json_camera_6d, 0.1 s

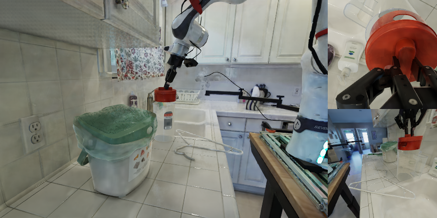R 14 -120 857, -34 93 16, 16 23 -96, 24. Camera 370, 1 -97 -22
{"arm": {"position": [0.014, -0.120, 0.857], "rotation": [0.929, 0.297, 0.222, 0.157, 0.228, -0.961], "gripper": 0.024}}

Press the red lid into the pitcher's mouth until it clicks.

{"arm": {"position": [0.010, -0.121, 0.855], "rotation": [0.928, 0.300, 0.221, 0.159, 0.218, -0.963], "gripper": 0.000}}
